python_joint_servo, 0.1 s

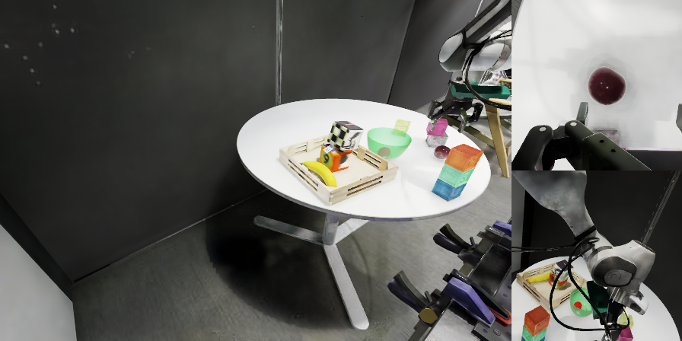R joints -35 37 -11 -100 8 134 5, 470 -461 113, -3 3 -100, 81 58 -1, 83. Camera 215 545 525, 67 -47 -57, -59 -81 -4
arm.servo_j([-0.610, 0.654, -0.189, -1.737, 0.139, 2.335, 0.082])
arm.gripper.move(0.083)

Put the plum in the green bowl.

arm.servo_j([-0.628, 0.639, -0.179, -1.789, 0.144, 2.404, 0.021])
